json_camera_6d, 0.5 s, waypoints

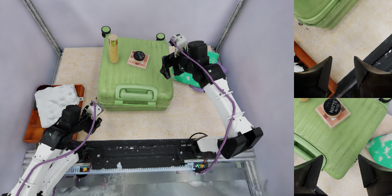R 101 -146 786, -55 -35 75, 80 -48 36, 81. L -262 117 856, 41 -18 89, 72 66 -20, 49. Camera 956, 1 -46 -89
{"right": {"position": [0.101, -0.146, 0.786], "rotation": [-0.236, -0.803, -0.547, 0.798, -0.482, 0.363], "gripper": 0.081}, "left": {"position": [-0.262, 0.117, 0.856], "rotation": [0.555, -0.725, -0.408, 0.721, 0.664, -0.198], "gripper": 0.049}}

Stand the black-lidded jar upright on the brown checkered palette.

{"right": {"position": [0.107, -0.132, 0.797], "rotation": [-0.273, -0.828, -0.490, 0.784, -0.487, 0.385], "gripper": 0.082}, "left": {"position": [-0.262, 0.118, 0.856], "rotation": [0.556, -0.726, -0.405, 0.725, 0.662, -0.192], "gripper": 0.050}}
